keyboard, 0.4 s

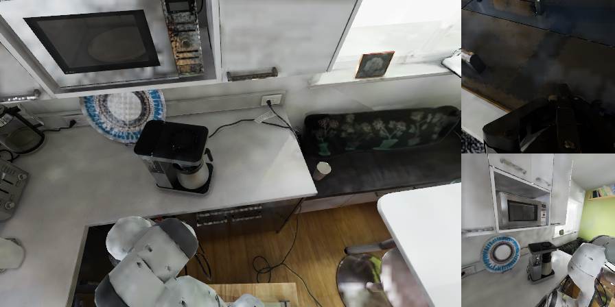R -294 1082 323, 36 65 66, -89 46 4, 0. Camera 1000, 0 84 55, 100 0 0

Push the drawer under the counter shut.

> a3 r10 s14 z40
